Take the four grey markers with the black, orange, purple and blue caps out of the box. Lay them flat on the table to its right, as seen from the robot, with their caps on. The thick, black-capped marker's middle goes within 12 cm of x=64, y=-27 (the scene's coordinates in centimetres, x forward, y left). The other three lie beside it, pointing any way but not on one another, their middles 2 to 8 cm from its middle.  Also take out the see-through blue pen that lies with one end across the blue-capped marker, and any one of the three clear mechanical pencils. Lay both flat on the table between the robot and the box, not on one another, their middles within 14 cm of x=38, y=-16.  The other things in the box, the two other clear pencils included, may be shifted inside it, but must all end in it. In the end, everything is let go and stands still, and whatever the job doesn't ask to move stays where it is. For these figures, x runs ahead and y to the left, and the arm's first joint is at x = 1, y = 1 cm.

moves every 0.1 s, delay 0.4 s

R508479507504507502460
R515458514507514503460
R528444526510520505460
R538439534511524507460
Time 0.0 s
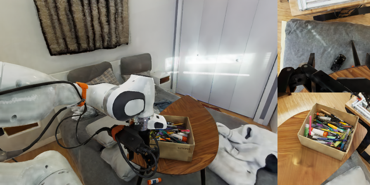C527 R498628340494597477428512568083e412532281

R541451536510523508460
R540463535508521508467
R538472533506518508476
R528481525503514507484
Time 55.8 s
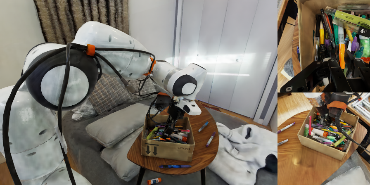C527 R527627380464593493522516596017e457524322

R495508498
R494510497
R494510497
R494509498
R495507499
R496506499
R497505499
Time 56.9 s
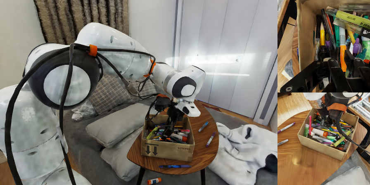C527 R527630380464593491522518596017e458524323

R497503497501499499492
R497501497501500500492
R498499497
R498499497
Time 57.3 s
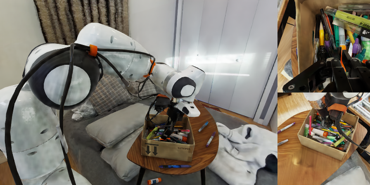C527 R527630380464593491522517596008e458524323

R498498498
R498498498
R495485499
R493472501
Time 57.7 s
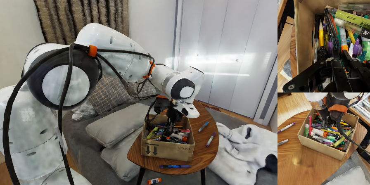C527 R526631380465593492522516596008e457524322

R491464502499500496492
R492459504499501491492
R493461505499502484492
R491466505499502479492
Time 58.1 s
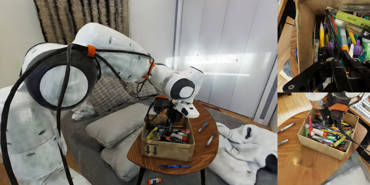C527 R526630380464593493522516596008e456524321

R491471505500503476492
R490475505501503474492
R492483504502503481492
R494490503502503489492
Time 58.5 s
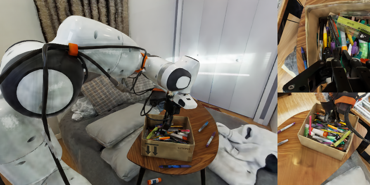C527 R525620380473596492522514597008e451522314

R498496503502503495492
R502499504501502497492
R504500505
R504499505
